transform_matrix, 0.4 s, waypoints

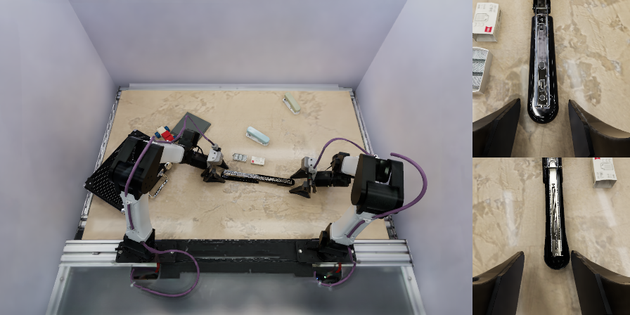R 245 -217 37, 14 92 -38, 99 -16 -2, 53. L 296 47 22, -17 -91 -38, -98 18 2, 57. Camera -135 4 957, 47 0 -88, 0 -100 0
right matrix: 0.078 0.987 0.143 0.245 0.369 -0.162 0.915 -0.217 0.926 -0.019 -0.377 0.037; gripper: 0.053
left matrix: -0.053 -0.984 -0.170 0.296 -0.381 0.177 -0.907 0.047 0.923 0.017 -0.384 0.022; gripper: 0.057

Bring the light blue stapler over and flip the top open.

right matrix: 0.078 0.986 0.147 0.247 0.373 -0.165 0.913 -0.218 0.925 -0.017 -0.381 0.040
left matrix: -0.052 -0.982 -0.179 0.296 -0.383 0.185 -0.905 0.049 0.922 0.022 -0.386 0.022
